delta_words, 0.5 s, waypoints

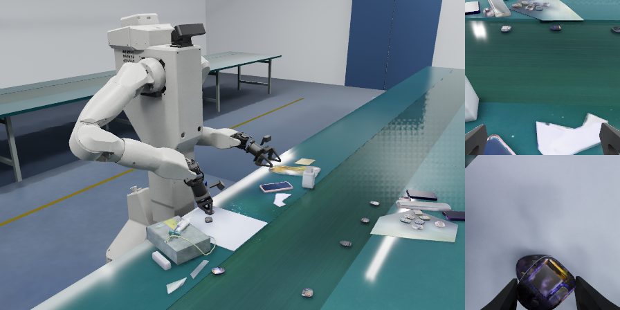R -103 845 1620, 34 94 8, 22 1 -98, 44. L 209 742 1926, 78 38 -50, -54 0 -84, 89. Camera 904, 0 34 94, 100 0 0

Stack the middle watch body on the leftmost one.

R left 8 down 13 away 10 tipnear 1 ccw 1 close 8
